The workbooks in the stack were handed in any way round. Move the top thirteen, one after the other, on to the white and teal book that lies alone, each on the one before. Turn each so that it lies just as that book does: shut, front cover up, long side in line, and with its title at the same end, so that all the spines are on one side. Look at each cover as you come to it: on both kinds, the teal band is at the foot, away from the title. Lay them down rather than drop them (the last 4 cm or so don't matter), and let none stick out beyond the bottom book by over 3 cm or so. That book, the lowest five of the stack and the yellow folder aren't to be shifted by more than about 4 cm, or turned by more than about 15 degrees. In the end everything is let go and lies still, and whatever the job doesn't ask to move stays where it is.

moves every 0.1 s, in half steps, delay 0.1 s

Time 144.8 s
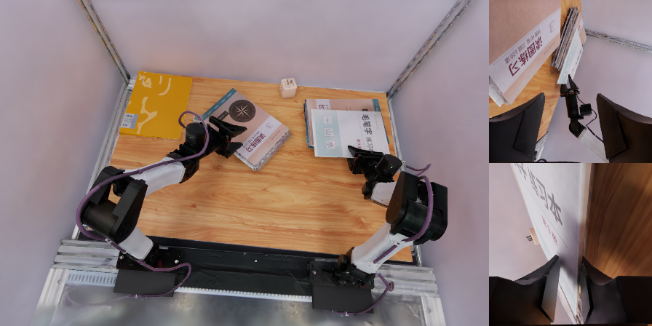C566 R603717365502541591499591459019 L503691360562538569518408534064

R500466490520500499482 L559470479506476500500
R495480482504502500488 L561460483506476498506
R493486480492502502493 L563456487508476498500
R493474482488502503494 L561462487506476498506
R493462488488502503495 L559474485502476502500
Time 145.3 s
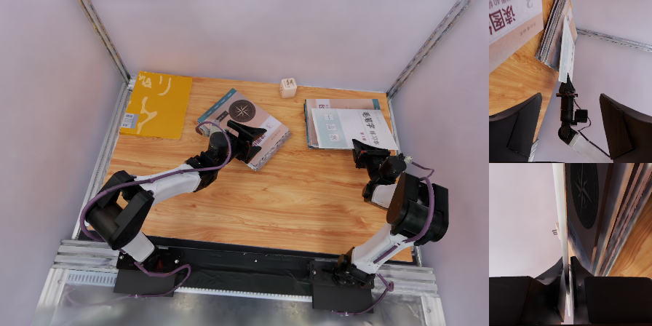C566 R604708367502529596500596471005 L517684355559533574513406531070

R483460487490512502495 L559488483500476504505
R471458487492522500496 L561500483498476506500
R453452482496528498496 L551510484496478508505
R433448477500526498496 L541514486496480508500
R437444475504522496496 L530514491498480508500
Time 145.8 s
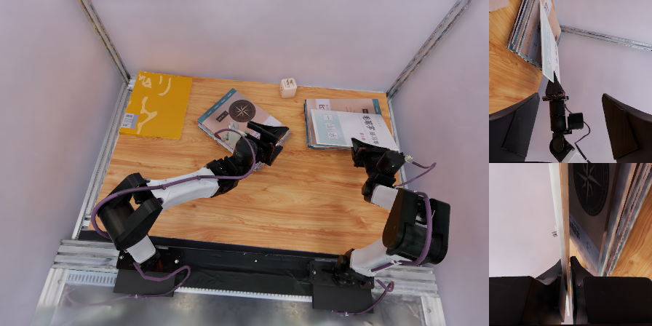C566 R597702364510538592497593462005 L533676350554527580507404527078

R441434479510522496496 L526514493498480508500
R447424482516522493496 L526516491498482508500
R449418484520522493496 L526516489498484508500
R447408486524520493496 L520516489498484508500
R447402488526520495496 L518518489498484508500
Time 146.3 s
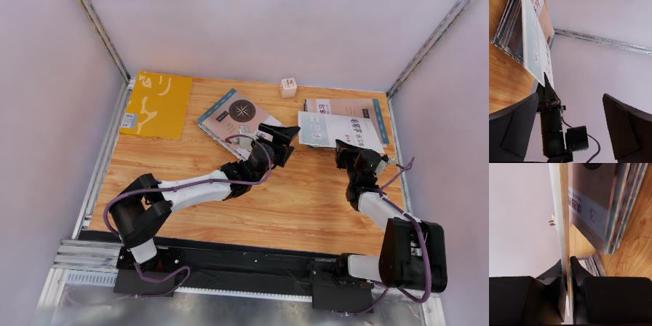C566 R582696360516540590499591460005 L540672349549524584503403525078

R449402488526518497496 L514520491498484508500
R466410494526518499496 L510522492498486510500
R474410499528516499496 L506526492498488510500
R480408505528516501496 L506526492498488510500
R476402507530514501496 L506526492498488510500
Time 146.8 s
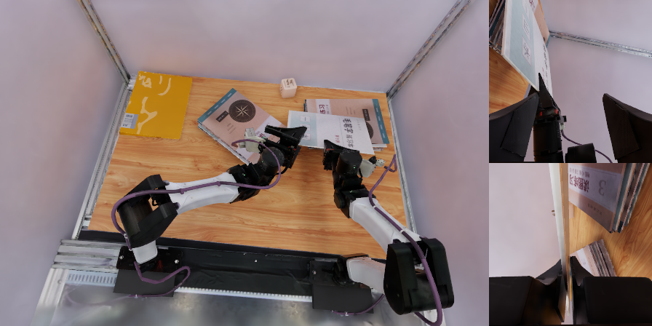C566 R572693356521540589502591459005 L543671348546522586501403524078

R474394509534512502496 L506526492498490510500
R480394511534512504496 L504526492498492510500
R493404512532512505496 L500526492498492510500
R497408512530510507496 L500526492498492510500
R494410510530508507496 L502526490498494508500
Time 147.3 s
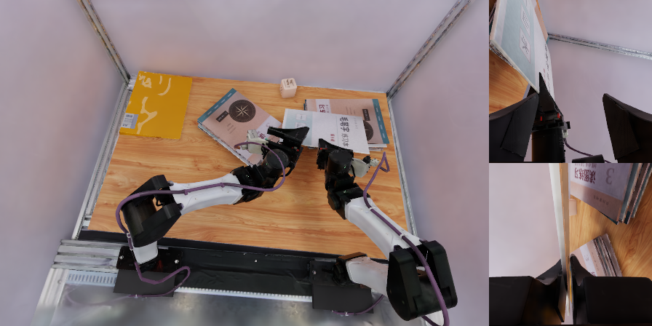C566 R568689356523538590503592461005 L545671348543521588501403523078

R488408511532506507496 L502524490498494508500
R482406511532506507496 L502524492498494508500
R482404511532506507496 L504522492498494508500
R489406513532506509496 L504520492498494508500
R497412512532508509496 L502522492498494508500
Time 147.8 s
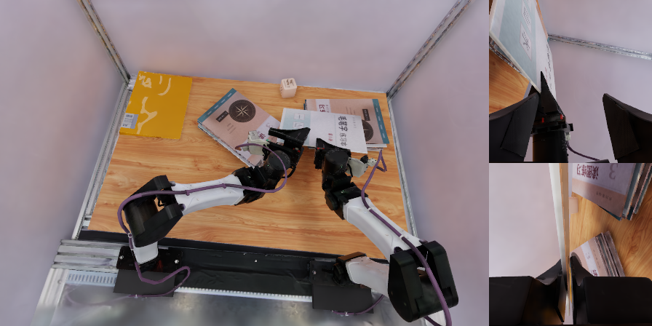C566 R565688356522537590504592461005 L546671347543521588500403523078

R500416510530508509496 L498524492498494508500
R500416510530508509496 L498526492496496508500
R500418510530506509496 L498526492496496508500
R500418510530506509496 L498526492496496508500
R499422512528504509496 L498526492496496510500
